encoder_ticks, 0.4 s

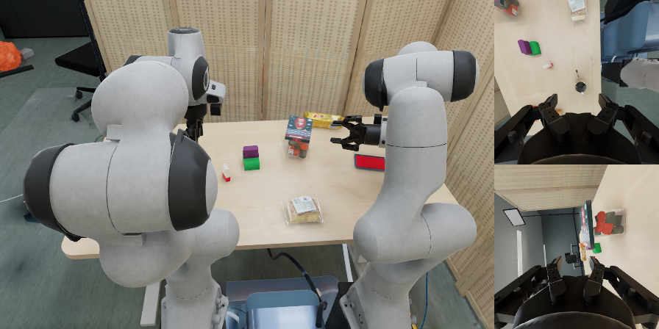R joints 10 30 -35 -124 92 81 -99, 556 -219 191, 32 94 -15, -14 -10 -98, 59. L joints -1 -41 0 -153 1 112 46, 334 250 318, 1 1 -100, -100 3 -1, 85. Camera -421 106 927, 74 0 -68, 0 -100 0
2165,2395,1651,633,3097,2974,917,59,2042,1583,2051,313,2057,3322,2572,85

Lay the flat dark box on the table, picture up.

2098,2508,1700,739,3111,2863,847,59,2042,1583,2051,313,2057,3322,2572,85
